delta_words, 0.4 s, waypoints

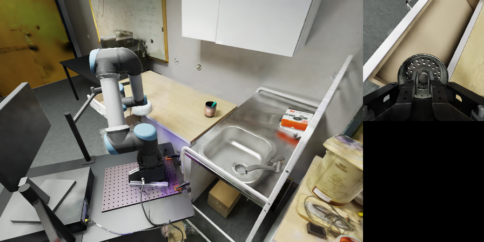R -498 794 1285, -20 83 52, 13 -50 86, 16. Camera 833, 0 60 80, 100 0 0

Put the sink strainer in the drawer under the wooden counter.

R left 11 down 84 away 24 tipnear 20 ccw 3 tipright 4 close 16
